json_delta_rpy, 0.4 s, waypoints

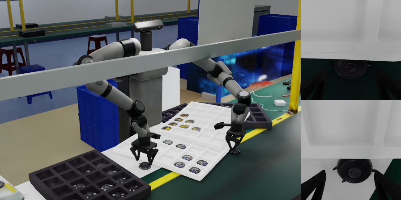R 256 -220 32, -3 1 -100, 97 24 -2, 67. L 456 204 31, -1 1 -100, -25 97 1, 67. Base. Camera 1288 -1142 833, -69 64 -34, 68 73 0

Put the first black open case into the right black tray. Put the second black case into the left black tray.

{"right": {"position": {"x": 3.9, "y": -1.3, "z": -5.7}, "rotation": {"roll": -0.3, "pitch": -0.6, "yaw": 0.0}, "grip": 0.76}, "left": {"position": {"x": 0.5, "y": -0.6, "z": -9.0}}, "base": {"forward": -0.2, "left": 0.0, "turn_left": 0.0}}
